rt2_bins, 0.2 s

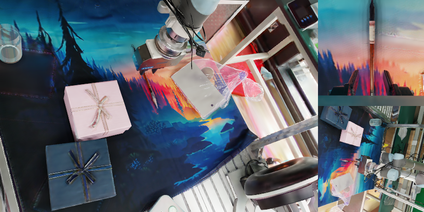R 461 68 40, 0 0 -100, 4 100 0, 39. Camera 798 -377 761, -24 50 -83, 38 84 39

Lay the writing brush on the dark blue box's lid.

0 129 127 126 128 128 128 163
